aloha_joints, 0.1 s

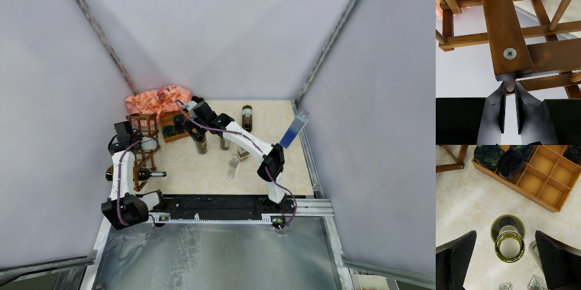R joints 51 114 115 -41 2 -1, 349 109 248, 50 58 -65, 76 -65 1, 87. L joints 18 65 59 -44 -11 104, 282 466 231, 54 38 -75, -81 0 -58, 12. Camera -140 -20 973, 47 2 -88, 1 -100 -2
[0.314, 1.128, 1.026, -0.765, -0.200, 1.818, 0.14, 0.897, 1.990, 2.015, -0.723, 0.038, -0.009, 1.00]

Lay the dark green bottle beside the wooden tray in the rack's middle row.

[0.314, 1.128, 1.026, -0.765, -0.200, 1.818, 0.00, 0.892, 1.993, 1.982, -0.692, 0.036, -0.009, 1.00]
